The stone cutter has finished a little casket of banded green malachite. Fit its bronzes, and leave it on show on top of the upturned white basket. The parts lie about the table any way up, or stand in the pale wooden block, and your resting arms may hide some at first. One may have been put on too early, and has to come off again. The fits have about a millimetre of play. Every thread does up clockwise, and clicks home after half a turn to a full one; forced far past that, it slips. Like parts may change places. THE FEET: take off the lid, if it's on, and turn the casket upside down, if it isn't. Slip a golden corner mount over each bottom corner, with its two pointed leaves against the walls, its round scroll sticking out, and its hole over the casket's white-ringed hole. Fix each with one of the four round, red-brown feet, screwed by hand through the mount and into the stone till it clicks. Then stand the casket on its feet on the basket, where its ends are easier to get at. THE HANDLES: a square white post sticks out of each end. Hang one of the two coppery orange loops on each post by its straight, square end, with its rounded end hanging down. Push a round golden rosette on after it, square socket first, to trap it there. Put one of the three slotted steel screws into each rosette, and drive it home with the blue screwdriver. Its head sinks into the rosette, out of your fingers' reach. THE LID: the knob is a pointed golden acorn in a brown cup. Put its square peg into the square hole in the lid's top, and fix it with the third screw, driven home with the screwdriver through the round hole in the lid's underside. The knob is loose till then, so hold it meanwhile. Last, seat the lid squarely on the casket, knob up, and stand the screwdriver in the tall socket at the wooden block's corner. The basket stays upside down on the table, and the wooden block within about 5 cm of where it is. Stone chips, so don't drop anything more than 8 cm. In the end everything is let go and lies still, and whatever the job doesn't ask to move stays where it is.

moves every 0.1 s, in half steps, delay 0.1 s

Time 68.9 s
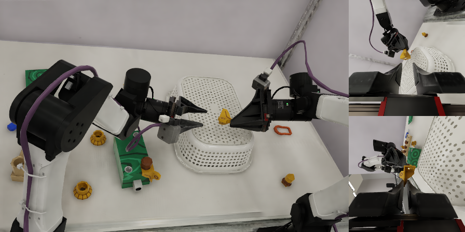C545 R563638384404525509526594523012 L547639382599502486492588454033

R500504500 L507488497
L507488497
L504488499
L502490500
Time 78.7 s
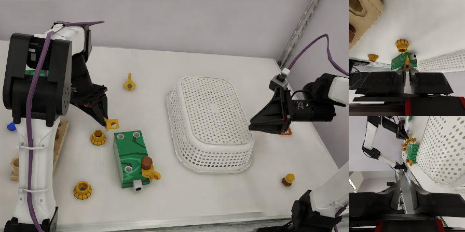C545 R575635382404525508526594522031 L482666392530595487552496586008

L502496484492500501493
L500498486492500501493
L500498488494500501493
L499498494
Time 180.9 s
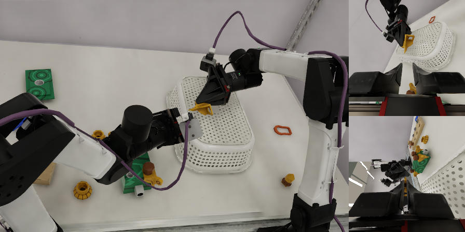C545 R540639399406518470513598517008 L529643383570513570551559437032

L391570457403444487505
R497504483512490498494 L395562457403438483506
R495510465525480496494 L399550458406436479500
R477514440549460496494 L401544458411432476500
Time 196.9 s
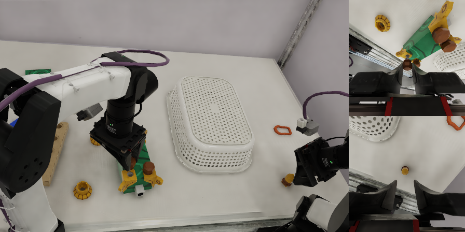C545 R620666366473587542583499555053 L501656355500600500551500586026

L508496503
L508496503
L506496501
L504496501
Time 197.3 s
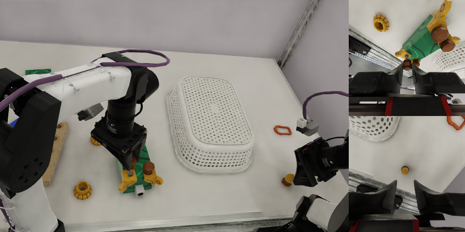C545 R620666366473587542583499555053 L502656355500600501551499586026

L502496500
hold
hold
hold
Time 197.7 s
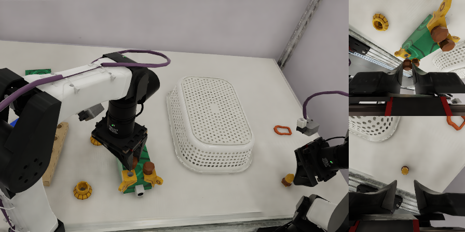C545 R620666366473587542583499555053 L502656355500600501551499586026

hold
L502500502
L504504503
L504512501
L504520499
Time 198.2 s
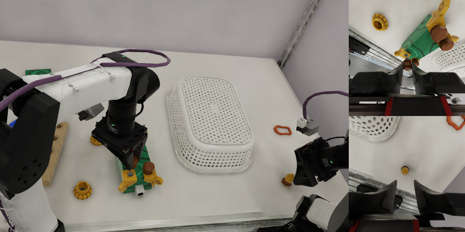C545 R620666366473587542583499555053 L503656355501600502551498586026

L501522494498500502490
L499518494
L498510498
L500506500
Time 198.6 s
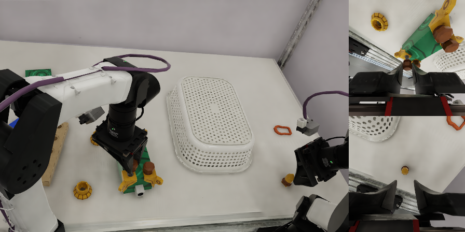C545 R620666366473587542583499555053 L503659354500600501551499586026

L500504500
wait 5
L500502500
L500504500
L500506500
L498510498498500500490
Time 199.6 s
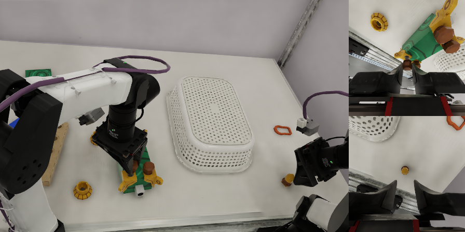C545 R620666366473587542583499555053 L503659354500600501551499586026

L498508498
L498508500
L502506502498498500490
L501508504498494498490
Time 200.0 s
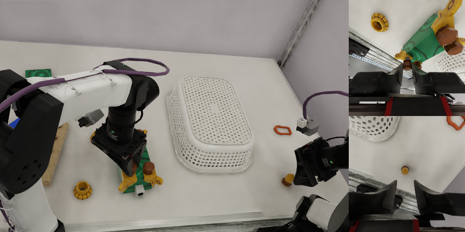C545 R620666366473587542583499555053 L502660354500600501551499586026

L501510504498480498490
L501512504498466500490
L502508502498454498490
L502504502498448498490
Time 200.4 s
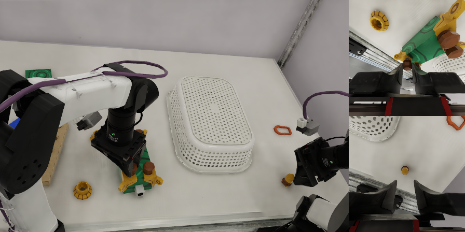C545 R620666366473587542583499555053 L503662354500600500544500590026

L500506502498452498490
L500506502498458500490
L500508500498472500490
L498508500500482500490
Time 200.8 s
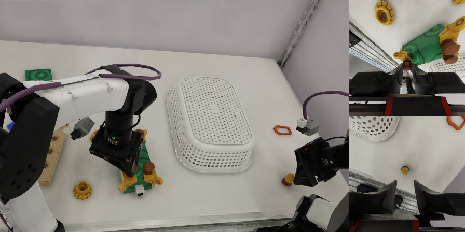C545 R620666366473587542583499555053 L502662354501600500525500597026

L498508500500490500490
L498508500
L500508500
L500508500
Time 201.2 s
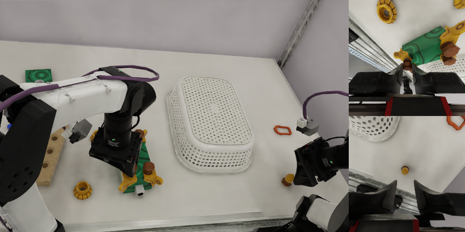C545 R620666366473587542583499555053 L502662354501600501519499598026

L498508500
L500506500
L500506500
L500506500
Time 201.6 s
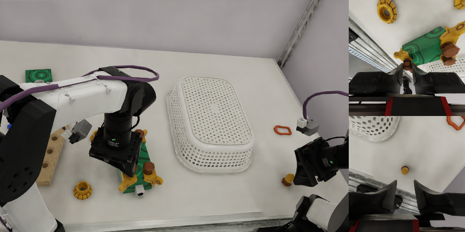C545 R620666366473587542583499555053 L502662354501600501519499598027

L500506500
L500506500
L500506500
L500506500
L500506500
L498506500500526502490
L498506498500552502490
L498504500502578502490
L498504502502594502490
L498504502499600504490
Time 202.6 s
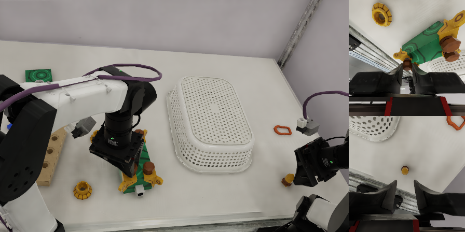C545 R620666366473587542583499555053 L503662354502600502541497591027

L495506503497602504490
L497506504497602504490
L497506506497602504490
L497506506497602504490
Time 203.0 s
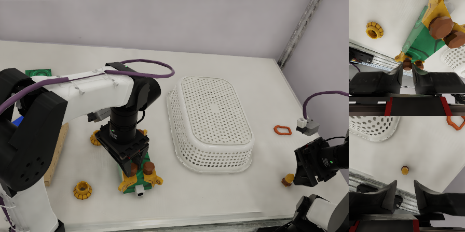C545 R620666366473587542583499555053 L503662354502600501576497565027

L497506506499602504490
L499508506499602504490
L499506506499602504490
L499506508499602504490
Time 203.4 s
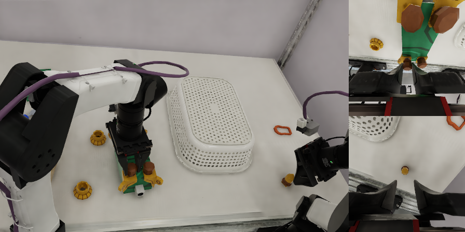C545 R620666366473587542583499555053 L504662354503600501595497532027

L501506508499602504490
L501506508499602504490
L501506508499602504490
L503506507500602502490
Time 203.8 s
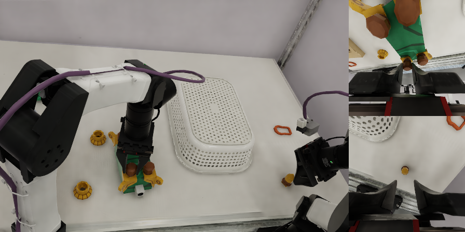C545 R620666366473587542583499555053 L504662354502600500599498488027

L503506509500602502490
L503506509500602502490
L505506509500602502490
L505506507500602502490
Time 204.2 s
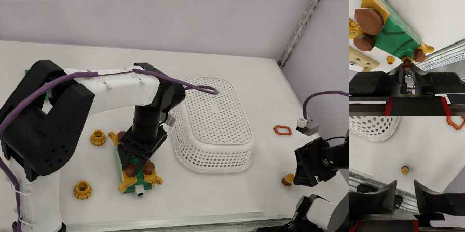C545 R620666366473587542583499555053 L505662354502600500582498442027

L505506507500602502490
L505506507500600502490
L507506505498598502490
L506506501498578502490
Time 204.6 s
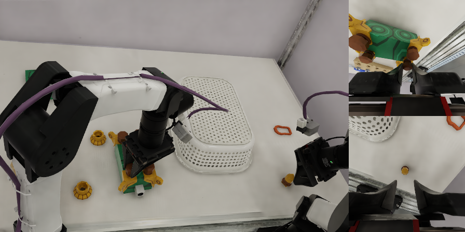C545 R620666366473587542583499555053 L505662353500600500549499413027

L508506499498560500490
L506506499498540500490
L506506501496526497490
L506506501496516497490
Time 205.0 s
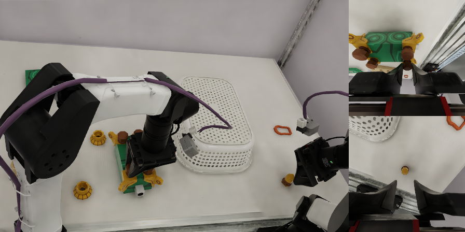C545 R620666366473587542583499555053 L505662353498600500530500405027

L506506501497512495490
L506506501496510497490
L506506503496510497490
L506506501496510497490
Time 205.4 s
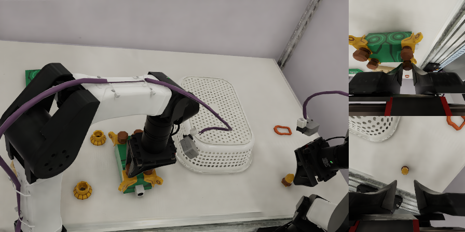C545 R620666366473587542583499555053 L505662353499600500529500404027

L506506501499510496490
L506506503498508498490
L506506503498506498490
L506504503
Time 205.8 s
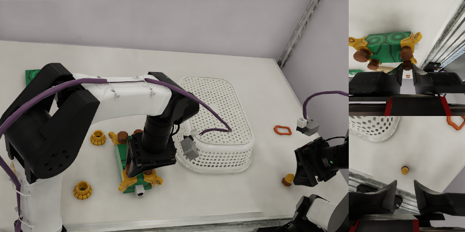C545 R620666366473587542583499555053 L505662353499600499526499403027

L506506501
L506506503
L503504505500522498490
L503504507502540498490
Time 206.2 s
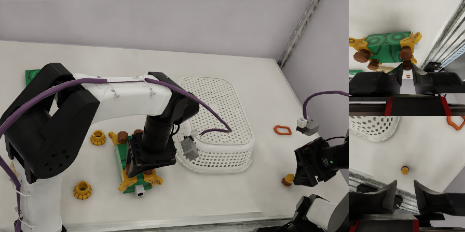C545 R620666366473587542583499555053 L505662353499600499524499403027

L503504505502560498490
L501504504505572497490
L501504504503576496490
L504504503502578498490
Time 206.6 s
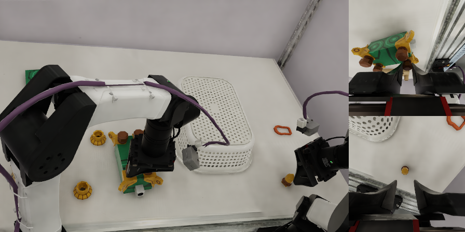C545 R620666366473587542583499555053 L505663352500600500496500400027

L504504503502576500490
L502504502502574500490
L500504500502558500490
L498504498500544498490
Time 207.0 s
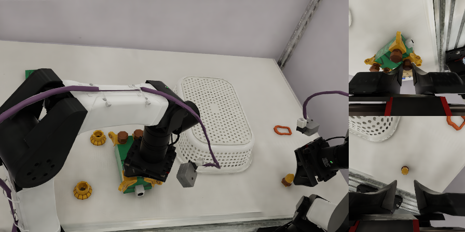C545 R620666366473587542583499555053 L505663352500600500466500406027

L500504500500526500490
L500502500500516500490
L500502500498508500490
hold
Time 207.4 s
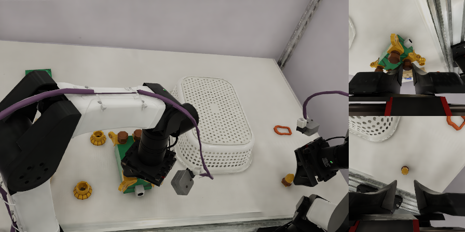C545 R620666366473587542583499555053 L505663352500600501454501411027

hold
L500502500500502500531
L500502500500502500530
L500502500500502500528
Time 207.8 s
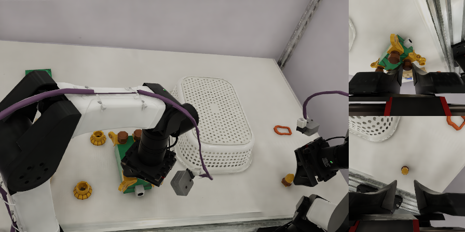C545 R620666366473587542583499555053 L505664352500600501453501412054

L502496500
L504494503
L502494500
L502494500
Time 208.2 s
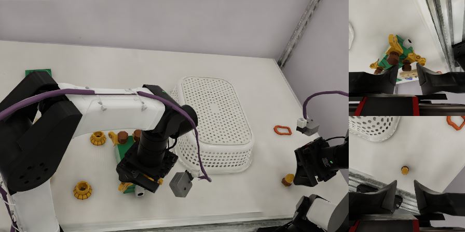C545 R620666366473587542583499555053 L505664352499600501452500412056

L500492500498492498500
L498490500496484499500
L498490498496448497500
L501490496496416497500
L501492496496376497500
L499494496496350497500
L498494498496336497500
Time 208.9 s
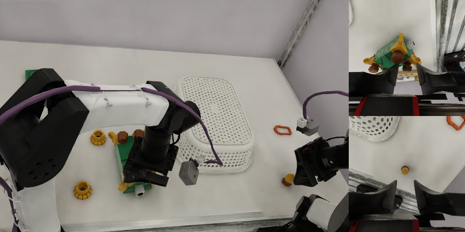C545 R620666366473587542583499555053 L506663352501600501483501401056

L498492498496332497500
L500490500496336497500
L500490502496340497500
L496492501496372497500
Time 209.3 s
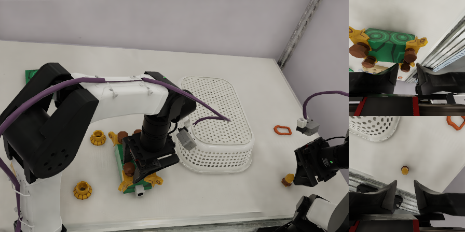C545 R620666366473587542583499555053 L506663354502600501561500421056

L491492503496402499500
L494492501498438500500
L496492499498462500500
L498492498498478502500
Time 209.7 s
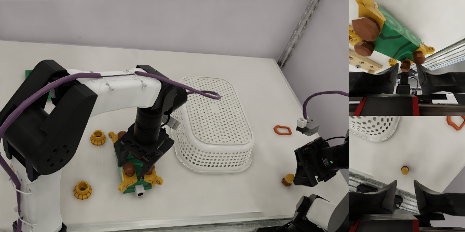C545 R620666366473587542583499555053 L505663355502600501584499446056

L498492500498484500500
L498492502500488500500
L498492502500488500500
L498492502500490500500
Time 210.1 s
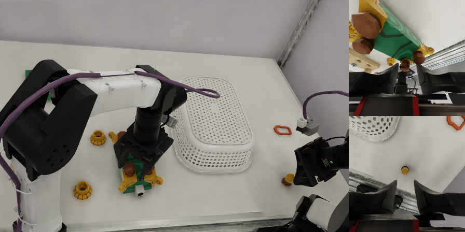C545 R620666366473587542583499555053 L506663354502600501587499450056

L498494502500494500500
L498496502
hold
hold
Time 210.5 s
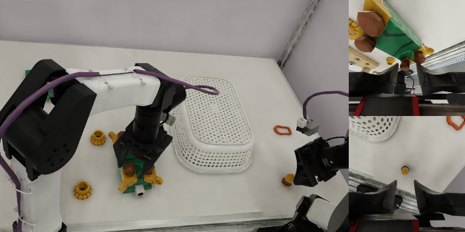C545 R620666366473587542583499555053 L505663355502600500589499454056

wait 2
L505498497497504493500
L507498493492506487500
L507496493484508475500
L503496492479510466500
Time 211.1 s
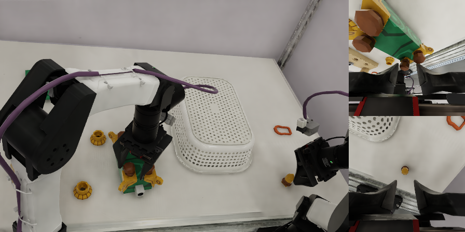C545 R620666366473587542583499555053 L506663354504600498589495454056

L499496496479508466492
L495498493481508469492
L495500491485506477492
L493504491490506486500
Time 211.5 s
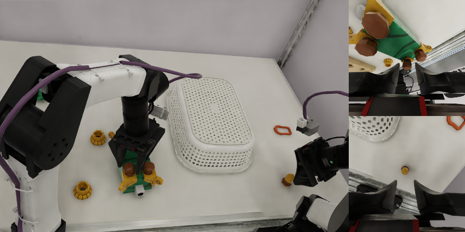C545 R620666366473587542583499555053 L504662356520598490588478457048

L496506487493506493500
L498506486495508495500
L498508486494508497460
L498508486496506497460
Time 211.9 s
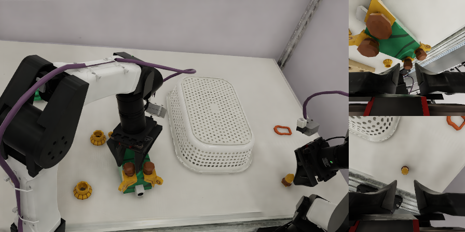C545 R620666366473587542583499555053 L504661356522597488587475457034

L498508486496506497466
L496508487496506499475
L496508487496506499475
L496508487496504499475
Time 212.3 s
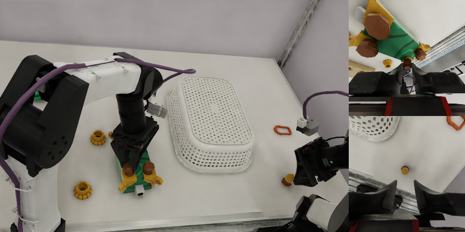C545 R620666366473587542583499555053 L504661356523597488586474456026

L491510491501500508490
L487510494503496517490
L487510494510494530490
L486510496516492541490
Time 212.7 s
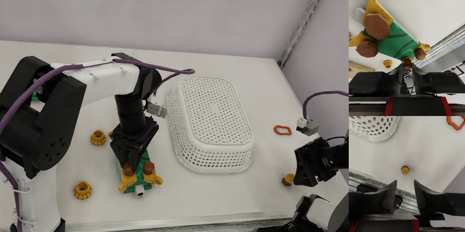C545 R620666366473587542583499555053 L504661356523597489586474456026

L489508492519494546490
L491508493518494543490
L495508491511496532490
L498508490504496525490
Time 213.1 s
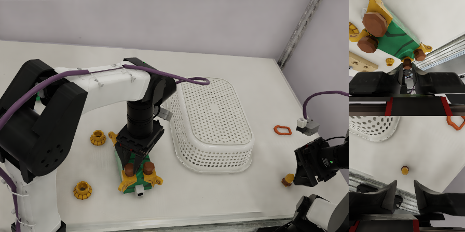C545 R620666366473587542583499555053 L505661355510599499588491453026

L498508490499496518490
L495508491498494514490
L495508491496494512490
L495508491496494512490
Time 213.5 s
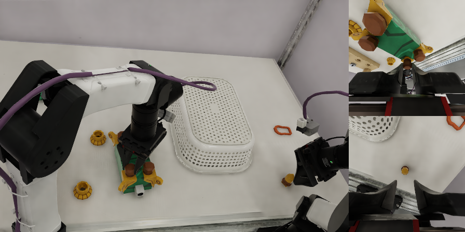C545 R620666366473587542583499555053 L505661355506600502588496452026

L495510491496496512490
L495508491496496512490
L495508491496496512490
L495508491496496512490
L495508491496496512490
L495508491496496512490
L495510491496496512490
L495508491496496512490
L495508491494496511490
L497508495496518510490
L496508499500542510490
L500506500500566510490
L504506503502584510490
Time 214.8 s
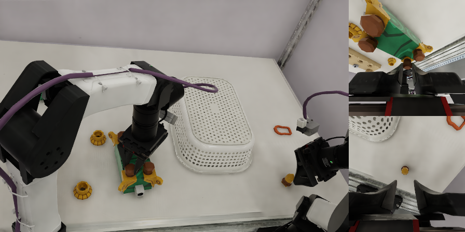C545 R620666366473587542583499555053 L505661355506600502583496445026

L504506503502590510490
L504506501500592510490
L504506501501592508490
L504506501501592508490
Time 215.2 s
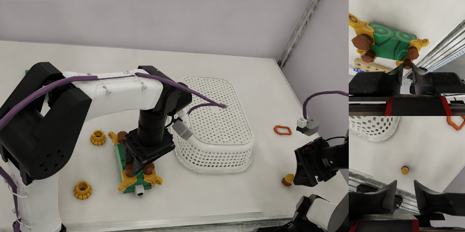C545 R620666366473587542583499555053 L506661354505600501555498416026

L502506498503592507490
L502506498503592507490
L502506498503592505490
L502506498503592505490
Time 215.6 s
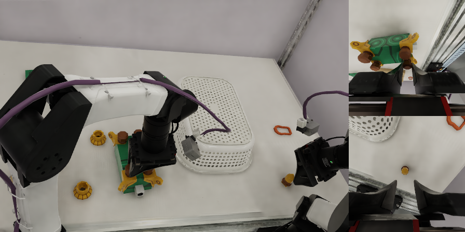C545 R620666366473587542583499555053 L506661353504600500514499401026

L502506498503590505490
L501506496501588504490
L499506496501570504490
L499506494501552504490
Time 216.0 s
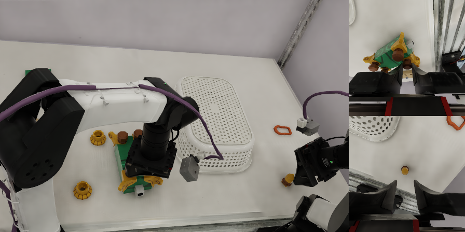C545 R620666366473587542583499555053 L506662352503600499473500404026

L499504496501530504490
L499504496501518504490
L498504498501508504490
L498504498
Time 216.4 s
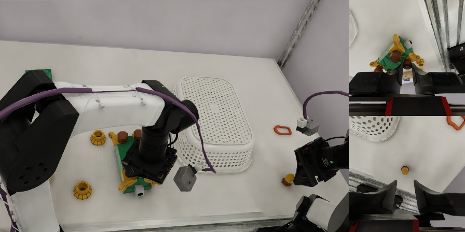C545 R620666366473587542583499555053 L506662351503600499457501410026

L498504498
L500504498
L498504498
L498504498
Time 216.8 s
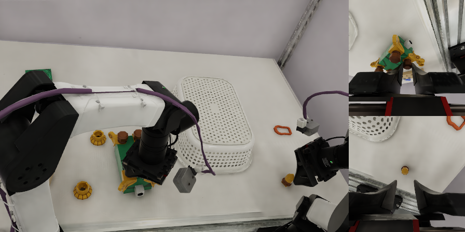C545 R620666366473587542583499555053 L506662351503600500456501410026

hold
hold
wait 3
L498504500498498500531
L498502500498498500531
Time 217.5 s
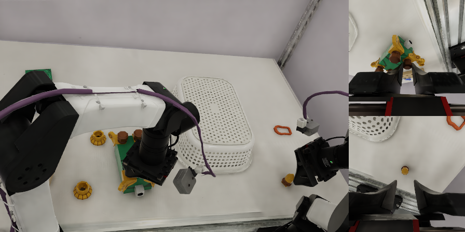C545 R620666366473587542583499555053 L506662351502600500456501410027

L500502500498498500529
L509492507
L513490508503500492500
L515490510503500492500
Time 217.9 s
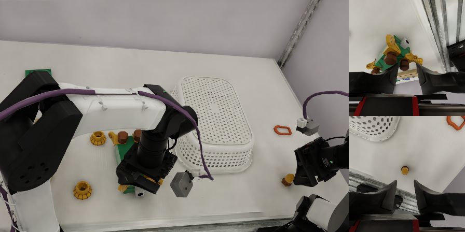C545 R620666366473587542583499555053 L504663350499600498456498410056

L515490508503500492500
L506494511505496497500
L500498514504494499500
L498498510504458499500
L499498506502422498500
L503498507502382498500
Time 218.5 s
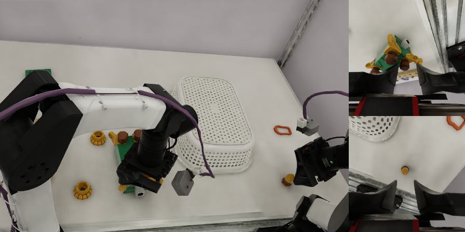C545 R620666366473587542583499555053 L504663350499600498463498407056

L505496509502356498500
L505496509504344501500
L504496511504340501500
L504496511504344501500
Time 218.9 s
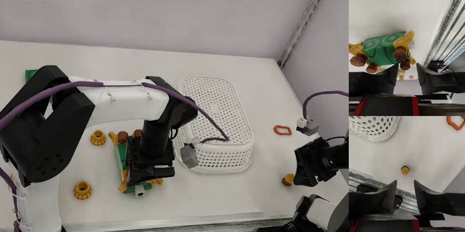C545 R620666366473587542583499555053 L505663351501600497524497403056

L502496512502348500500
L496496515504378501500
L491498517504408501500
L494498513504446503500
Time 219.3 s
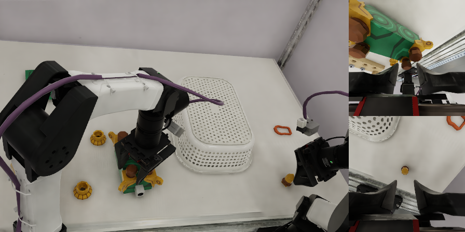C545 R620666366473587542583499555053 L505663352502600498582498443056

L496498510504470503500
L499498508504484503500
L496498510504490503500
L496498510504494503500
